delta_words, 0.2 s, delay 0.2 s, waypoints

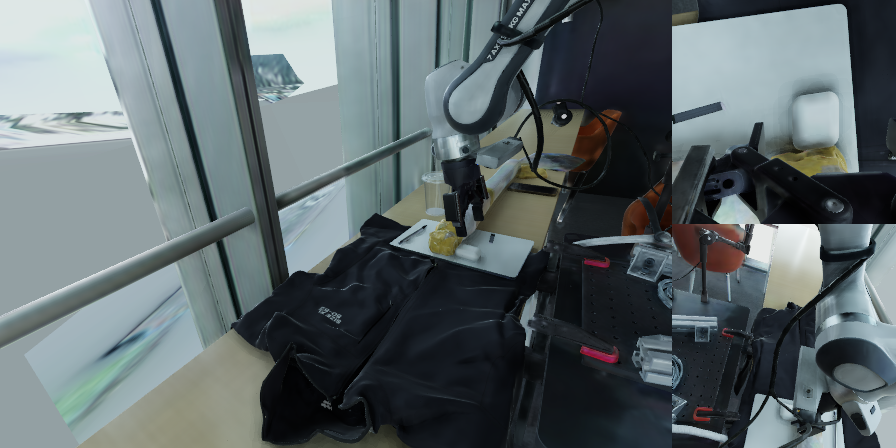R 278 348 661, 20 97 -16, -69 2 -73, 89. Camera 443, -3 42 90, 100 8 0

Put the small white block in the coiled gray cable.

R left 6 down 16 away 4 tipnear 1 tipleft 1
